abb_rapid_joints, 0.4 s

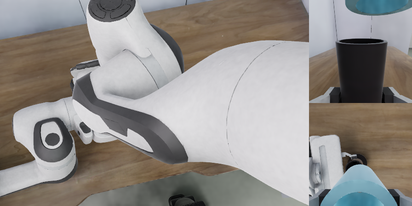R joints 16 1 11 -138 1 139 70, 440 -25 219, 0 2 -100, 1 -100 -2, 63. L joints -113 -93 120 -140 17 175 145, 454 -3 73, 14 -95 -27, -99 -14 0, 43. Camera 165 -31 835, 33 -7 -94, -22 -98 0
T_ROB_R: MoveAbsJ [16.4,1.1,10.7,-137.6,1.4,139.2,70.0], vmax, fine, tool0;
T_ROB_R: g_MoveTo 62.9;
T_ROB_L: MoveAbsJ [-112.6,-93.3,120.4,-139.6,17.3,175.3,145.0], vmax, fine, tool0;
T_ROB_L: g_MoveTo 42.8;

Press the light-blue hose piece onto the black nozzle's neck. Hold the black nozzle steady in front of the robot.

T_ROB_R: MoveAbsJ [17.0,5.6,10.9,-134.5,-1.3,140.0,73.8], vmax, fine, tool0;
T_ROB_R: g_MoveTo 21.4;
T_ROB_L: MoveAbsJ [-112.4,-93.3,120.4,-139.7,17.3,175.3,145.1], vmax, fine, tool0;
T_ROB_L: g_MoveTo 0.0;
